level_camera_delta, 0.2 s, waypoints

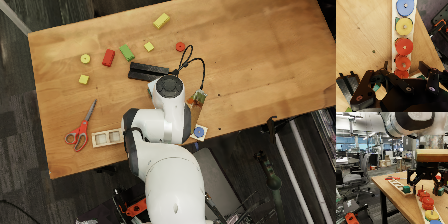R -2 1075 256, 0 100 -1, -34 -1 -94, 73. Camera 1118, 0 97 26, 100 0 0

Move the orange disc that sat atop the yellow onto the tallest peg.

R500497502501501500499
